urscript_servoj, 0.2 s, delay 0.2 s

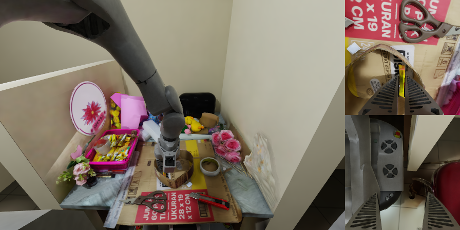R joints -165 1 8 -142 1 -42 7, -201 -270 -166, 34 0 -94, 0 -100 0, 119. L joints -46 -7 152 -109 -20 1 -33, 215 77 45, 25 16 -96, -9 99 14, 14. Base. Camera -249 22 567, 89 1 -46, -2 -100 -5
servoj([-2.8722, 0.0151, 0.1372, -2.4851, 0.0163, -0.7325, 0.1308]) # right
rq_move(2) # right
servoj([-0.7992, -0.1172, 2.6479, -1.9061, -0.3440, 0.0116, -0.5816]) # left
rq_move(225) # left
set_base([0.000, 0.000, 0.0000])

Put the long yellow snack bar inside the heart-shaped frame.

servoj([-0.7658, -0.1063, 2.6408, -1.8992, -0.3170, 0.0352, -0.5942]) # left
rq_move(234) # left
set_base([0.000, 0.000, -0.0004])
